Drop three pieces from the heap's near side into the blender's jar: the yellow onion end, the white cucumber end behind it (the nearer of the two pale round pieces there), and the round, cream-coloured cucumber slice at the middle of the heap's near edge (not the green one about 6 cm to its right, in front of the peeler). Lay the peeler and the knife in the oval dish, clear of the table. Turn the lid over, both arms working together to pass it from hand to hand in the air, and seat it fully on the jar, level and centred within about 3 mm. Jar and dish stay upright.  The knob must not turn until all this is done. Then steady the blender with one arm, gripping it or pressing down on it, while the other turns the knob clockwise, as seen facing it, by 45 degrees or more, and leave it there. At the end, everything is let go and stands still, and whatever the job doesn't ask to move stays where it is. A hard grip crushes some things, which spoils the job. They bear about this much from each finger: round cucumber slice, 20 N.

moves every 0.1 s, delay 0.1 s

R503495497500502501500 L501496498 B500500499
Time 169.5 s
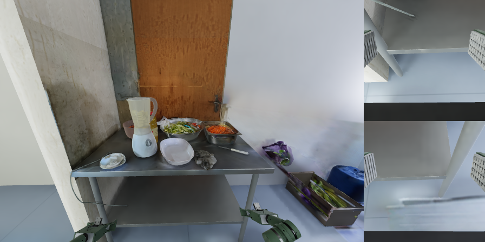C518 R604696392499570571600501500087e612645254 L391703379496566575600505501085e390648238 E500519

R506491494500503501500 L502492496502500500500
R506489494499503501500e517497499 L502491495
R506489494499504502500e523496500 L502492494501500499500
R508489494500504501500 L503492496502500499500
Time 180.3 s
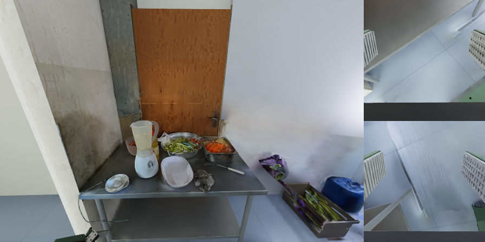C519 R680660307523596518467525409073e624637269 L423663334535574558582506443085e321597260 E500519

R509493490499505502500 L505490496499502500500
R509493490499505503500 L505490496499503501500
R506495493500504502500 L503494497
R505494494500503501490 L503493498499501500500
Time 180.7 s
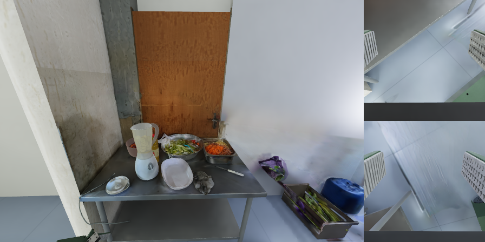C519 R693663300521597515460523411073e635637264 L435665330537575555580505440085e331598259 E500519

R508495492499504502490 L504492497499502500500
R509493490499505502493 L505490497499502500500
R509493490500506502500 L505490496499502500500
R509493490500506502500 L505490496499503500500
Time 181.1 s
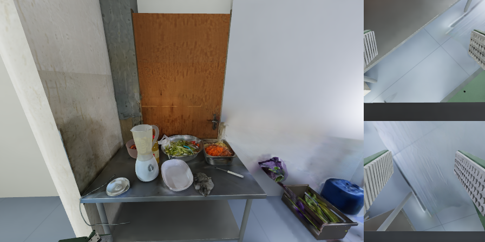C518 R689667299519597513454521414061e630640266 L430669331538576553578505437085e325602262 E500519

R508493490499505502500 L504491496499503501500
R506495494499503501500 L503493498
R506495494500503502496 L504492497499501500500
R508495491500505502500 L504491496499502500500
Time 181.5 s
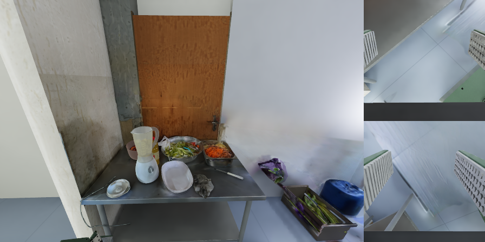C519 R695666299517598511448518416061e635635268 L434666329538577551576504436085e329600261 E500519

R509493490499506502500 L505490496499503500500
R508493491499505502500 L505491496
R509493490500505502500 L505490497499502501500
R509493490500505502500 L505490496499503501500
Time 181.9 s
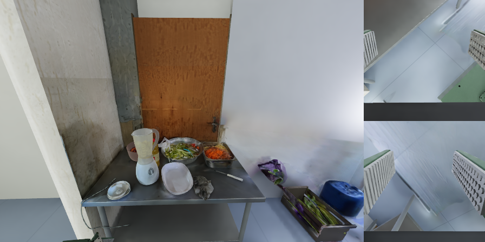C519 R699670289515598509440516422058e637637263 L436670327540578547573504431085e329605263 E500519

R505494493499503502500 L503492498
R506495494499504502500 L503494497499501500500
R508495492500505502500 L505492496499502500500
R508493490500505502500 L506490496499503500500
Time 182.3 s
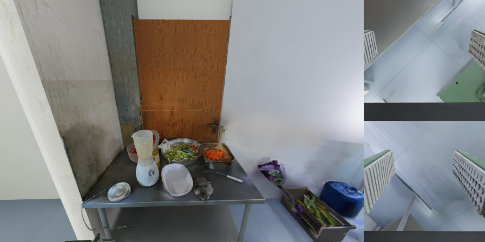C518 R700673288512599507435514425058e638637265 L435671326541579545571503430085e328607264 E500519

R509493490499505502500 L505490496
R509493491499505502500 L504490497499502500500
R509493490500505502500 L505491496498503500500
R506495493500504501500 L503493498
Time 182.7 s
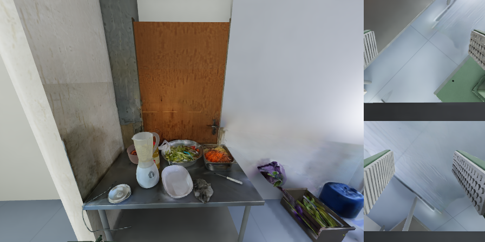C519 R706675283510599506429511430058e642637263 L440673324543580541568502427085e331609265 E500519

R505495494499504501491 L503493498500501501500
R507494492499505502491 L504491496499502501500
R509493490500505503493 L505490496499503500500
R508493491500505502500 L505490496
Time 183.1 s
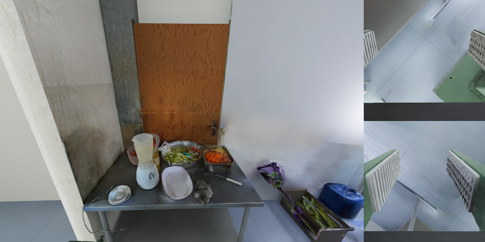C519 R709673283507600504425508434047e645632265 L441669323543581540566502425085e333607265 E500519

R508494491499505502500 L505491496499502500500
R507494492499504502500 L504492496
R507495493500504501500 L503493498500502501500
R505494494500503501496 L502495498
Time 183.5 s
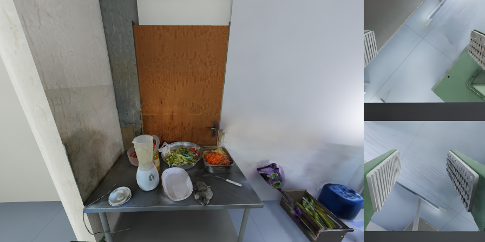C519 R710674279505600503421506439047e647630264 L441670322543582538564501423085e332608265 E500519

R505495494500503502500 L501497501
R505496495500503502500
R504497495499503501500
R503497495
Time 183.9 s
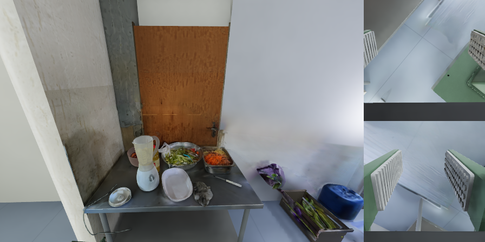C519 R713674277503600502418504443043e649629264 L441671322543582537564501423085e332609266 E500519

R503497496500502501500
R503497497
R503497497500502501500
R503498497
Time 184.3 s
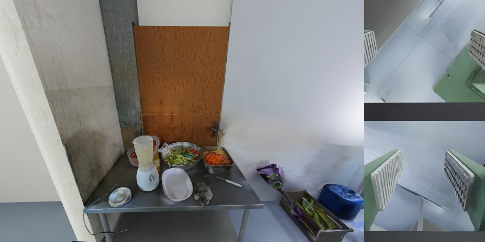C519 R714673275502600502417503445043e651628263 L441671322543582537564501423085e332609266 E500519

R502498497
R502498498500501500500
R502498498500502500500
R501498498
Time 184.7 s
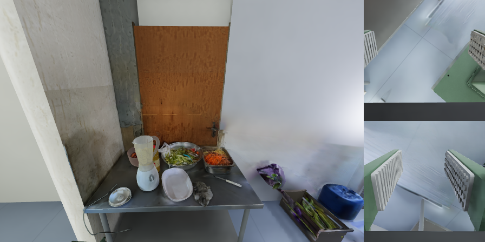C519 R715673274502600502416503446043e652627263 L441671322543582538564501423085e332609266 E500519

R501499498500501501500
R502499498
R502498498
R501498498500501500500
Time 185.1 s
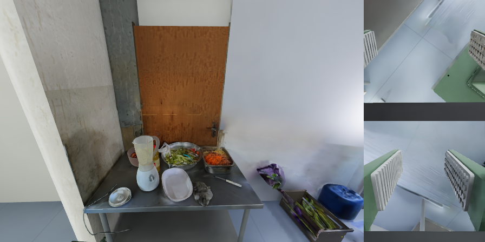C519 R716672274501600502415502447043e653626263 L441671322543582538564501423085e332609266 E500519

R501499499
R501499499500501501500
R501498498
R502498498500502500500
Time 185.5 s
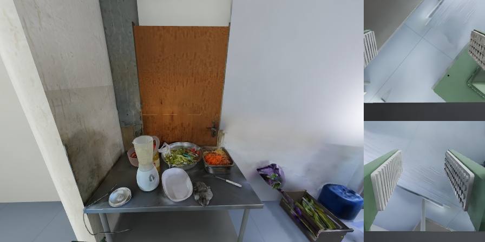C519 R716672273501600502415502448043e654626263 L441671322543582538564501423085e332609266 E500519

R502498498
R501499499
hold
hold
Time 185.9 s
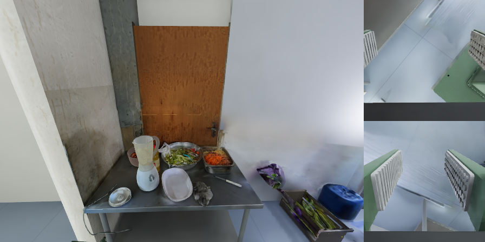C519 R716672273501600502414502449043e654625263 L441671322543582538564501423085e332609266 E500525

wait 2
E500645
E500645
E500602
E500530
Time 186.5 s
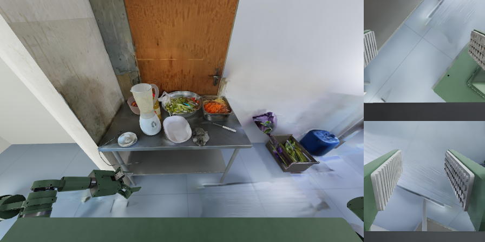C542 R717671266501600502414502450043e654625257 L442670317544582537563501423085e333609261 E500543

hold
hold
B505502504
B509504508
B514506511
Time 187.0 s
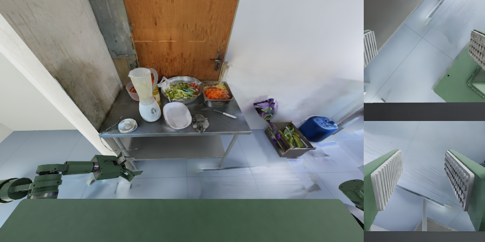C548 R716665267501600502414502450043e653619259 L441664318544582537563501423085e331603262 E500548

B517507511
B518508513
B518508514
B518508514
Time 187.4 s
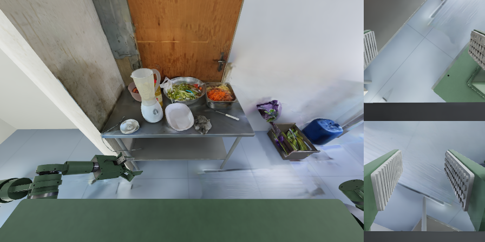C547 R711667271501600502414502448043e649620260 L435666317543582538565501424085e327604260 E500548

B518508514
B518508514
B518508514
B517508514
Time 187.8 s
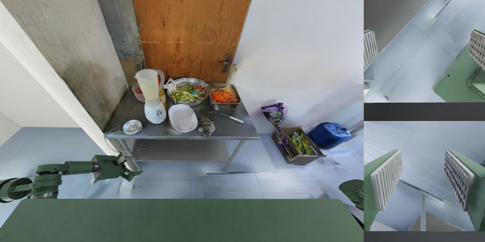C547 R717666269501600502414502449043e654619259 L441665317543582538564501423085e332603261 E500548

B517508514
B517508514
B518508514
B518508514
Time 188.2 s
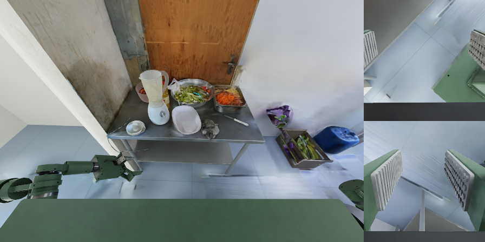C548 R715666268501600502414502450043e652620259 L439665318543582537564501423085e331604263 E500548

B518508514
B518508515
B518508514
B518508514
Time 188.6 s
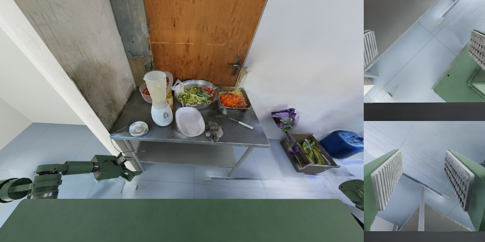C547 R719665270501600502414502450043e656618261 L443664321544582537564501423085e334602265 E500548

B518508514
B518508514
B518508514
B518508514
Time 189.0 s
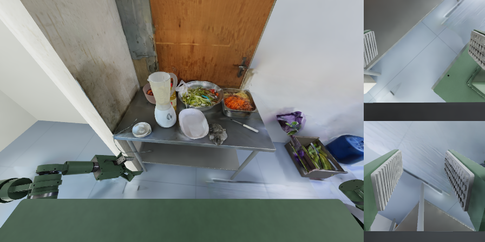C547 R716668276501600502414502449043e654622266 L441667324543582538564501423085e332606267 E500548

B518508514
B518508515
B518508515
B518508514
